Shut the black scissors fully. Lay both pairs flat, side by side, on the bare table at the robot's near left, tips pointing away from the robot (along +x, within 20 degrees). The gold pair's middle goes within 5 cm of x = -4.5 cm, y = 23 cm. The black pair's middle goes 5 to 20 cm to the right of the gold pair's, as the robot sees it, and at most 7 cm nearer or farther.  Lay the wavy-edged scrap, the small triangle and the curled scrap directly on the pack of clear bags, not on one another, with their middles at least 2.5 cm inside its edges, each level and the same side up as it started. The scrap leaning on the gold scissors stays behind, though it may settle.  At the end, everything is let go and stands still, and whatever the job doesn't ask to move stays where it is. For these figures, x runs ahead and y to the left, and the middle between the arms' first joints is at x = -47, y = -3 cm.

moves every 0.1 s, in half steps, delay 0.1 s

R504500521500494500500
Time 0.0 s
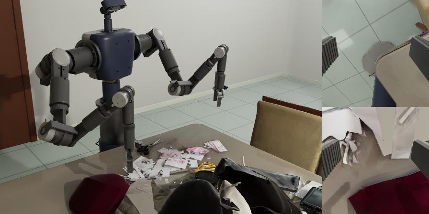C520 R468695593500600503513503401074e405659596 L583686770494600507512508401075e535661774

R500504536499488503500
R505506569498478501500
R509506593498472501500
R513508607500466500500
R516508614500464500500e535506527
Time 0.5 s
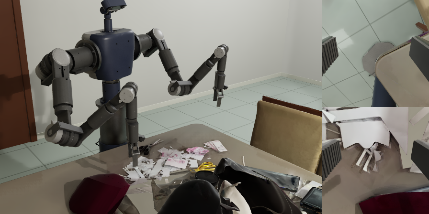C520 R471695610500600502531502405074e410661600 L583686770494600507512508401075e535661774

R515506617498464501500e535488513
R515506617498462501500
R514506608497462502495
R515506613497462502495
R518504618498462501495
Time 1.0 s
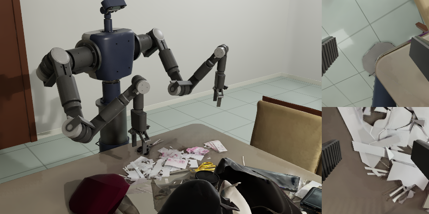C520 R476697642500600502563502422073e421658606 L583686770494600507512508401075e535661774

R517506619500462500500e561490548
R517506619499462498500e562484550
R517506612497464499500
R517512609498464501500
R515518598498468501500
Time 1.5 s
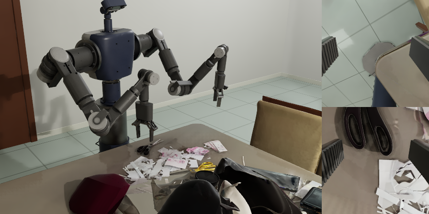C520 R481698673501600502586500450070e435657620 L583686770494600507512508401075e535661774

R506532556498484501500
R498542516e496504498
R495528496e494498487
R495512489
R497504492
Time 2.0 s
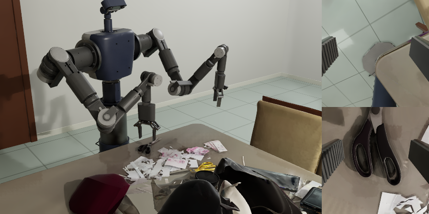C520 R483704685501600502592500461070e439657626 L583686770494600507512508401075e535661774

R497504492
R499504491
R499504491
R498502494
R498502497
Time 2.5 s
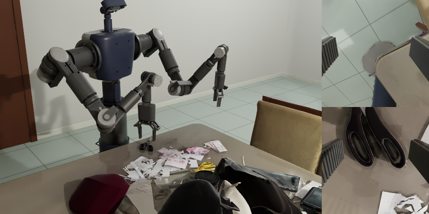C520 R483704684501600502592500460070e440657626 L583686770494600507512508401075e535661774

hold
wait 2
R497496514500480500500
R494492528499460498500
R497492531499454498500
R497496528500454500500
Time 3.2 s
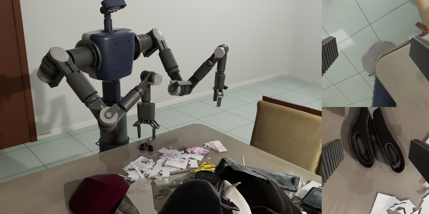C520 R482704687501600501597500477070e441655626 L583686770494600507512508401075e535661774

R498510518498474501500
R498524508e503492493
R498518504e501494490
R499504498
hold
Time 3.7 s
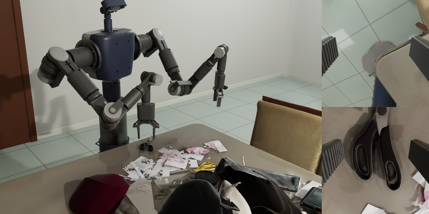C520 R481706691500600501600500494070e443653627 L583686770494600507512508401075e535661774

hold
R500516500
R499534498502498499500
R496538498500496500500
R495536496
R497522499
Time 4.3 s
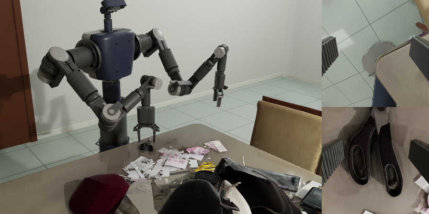C520 R482712690501600501600499495070e441654625 L583686770494600507512508401075e535661774

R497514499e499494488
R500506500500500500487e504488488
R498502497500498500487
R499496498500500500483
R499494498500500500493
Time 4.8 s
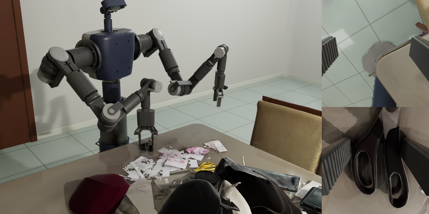C520 R481715691501600501600500496055e441654624 L583686770494600507512508401075e535661774

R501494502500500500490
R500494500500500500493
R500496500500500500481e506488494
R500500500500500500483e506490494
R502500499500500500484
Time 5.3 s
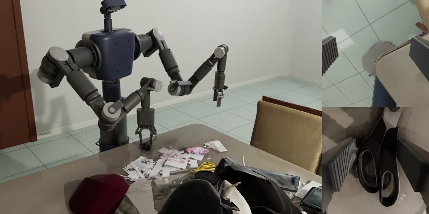C520 R481713691500600501600500496045e442653624 L583686770494600507512508401075e535661774

R500500500500500500485
R500500500500500500485
R500478500
R500456500
R503450501
R504454502
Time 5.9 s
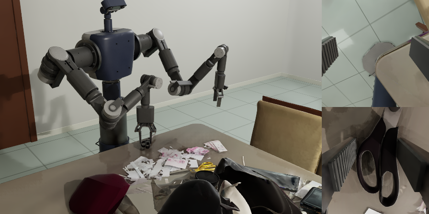C520 R480709690500600501600500496045e443650623 L583686770494600507512508401075e535661774

R503474501
R503492501e507488496
Re504490495
hold
hold
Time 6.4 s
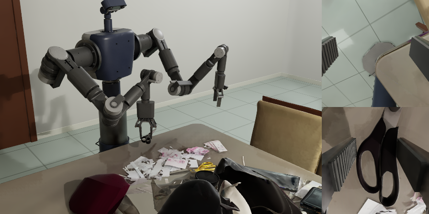C520 R481703691500600501600500496045e446647624 L583686770494600507512508401075e535661774

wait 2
R518502509500522500490
R536502522503542501490
R545500532504552502490
R548500533504558502490
R548500536506558501490
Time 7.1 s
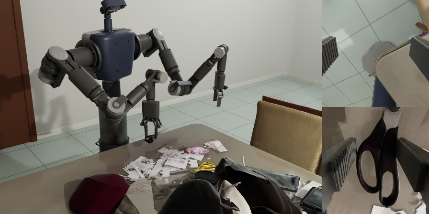C520 R489704694501600502593500464045e448648629 L583686770494600507512508401075e535661774

R549500537506558501490
R550498536506558501490
R550498536506558501490
R549500534504558502490
R548500536504558502490e519490543
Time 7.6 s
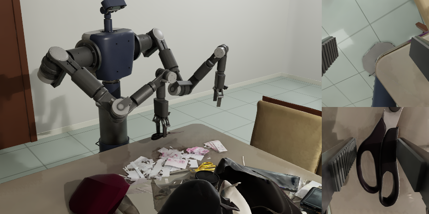C520 R502704702502600505559503419045e451650642 L583686770494600507512508401075e535661774

R549498537506558501490e518488541
R550498532504558502490
R549498534506558501490
R549498537506556501490
R547500534504558502490
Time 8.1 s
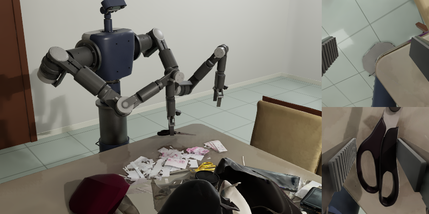C520 R516704709504600508505508400045e455647653 L583686770494600507512508401075e535661774

R547500534504558502490e524464525
R537510531506544501490e531446489
R536520514500534500490
R520532501497518499490
R512538482493502497490
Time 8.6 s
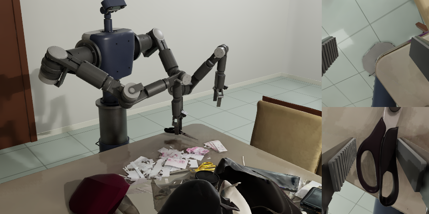C520 R526707718506599511462513408045e461638655 L583686770494600507512508401075e535661774

R501528497
R497516499
R500506500500500500514
R500502500500500500512
R500500500500500500510
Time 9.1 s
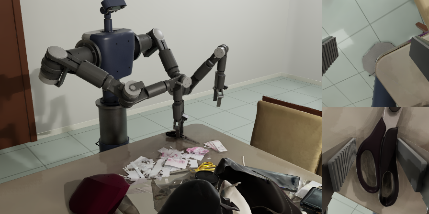C520 R527711717507599510462512408049e461637655 L583686770494600507512508401075e535661774

hold
hold
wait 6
R498478497
R497454495
R502446474501512502500
